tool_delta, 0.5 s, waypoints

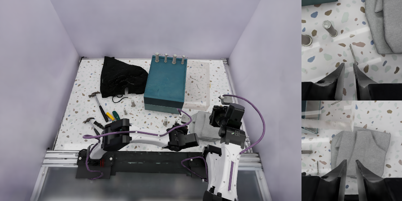R 311 804 366, -1 64 77, 100 7 -4, 17. L 149 923 317, 26 67 70, 95 -4 -31, 13. Camera 979, -1 87 50, 100 1 0

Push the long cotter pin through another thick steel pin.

R512491492508504493501 L495509512524508485499
